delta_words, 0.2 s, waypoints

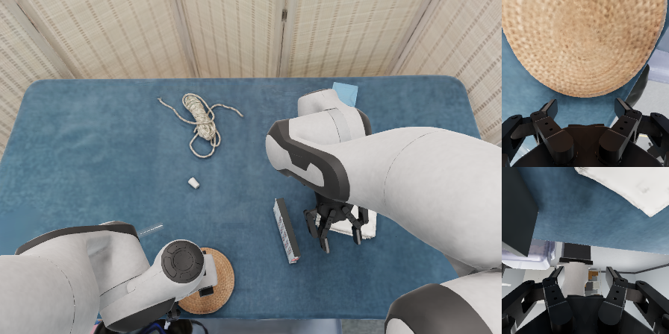R 192 739 138, 21 59 -78, 97 -1 26, 62. L -214 851 45, -31 95 -8, 24 0 -97, 84. Camera 867, -1 92 40, 100 1 0

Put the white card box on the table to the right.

R left 11 up 16 near 5 tipaway 14 ccw 1 tipleft 5 open 1 L right 0 open 1
